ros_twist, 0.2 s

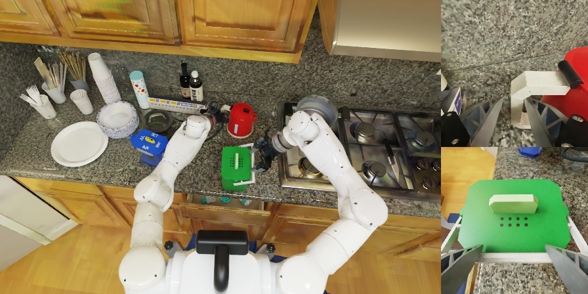R 469 -117 150, 1 55 -84, 100 -2 0, 78. L 793 12 91, 80 -35 -48, -40 -92 0, 26. Camera -104 6 1113, 55 1 -83, 3 -100 1

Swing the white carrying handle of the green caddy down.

right_twist: {linear: {x: 0.003, y: -0.023, z: -0.022}, angular: {x: -0.10, y: -0.01, z: 0.01}}
right_gripper: {position: 0.078}
left_twist: {linear: {x: 0.000, y: 0.000, z: 0.000}, angular: {x: 0.00, y: 0.00, z: 0.00}}
left_gripper: {position: 0.026}
